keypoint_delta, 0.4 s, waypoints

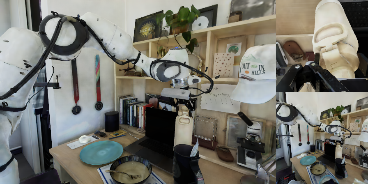R 251 203 704, 22 94 26, -74 -1 68, 68. Camera 498, 0 12 99, 100 -1 0

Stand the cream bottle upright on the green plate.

R318482528474499522534501470
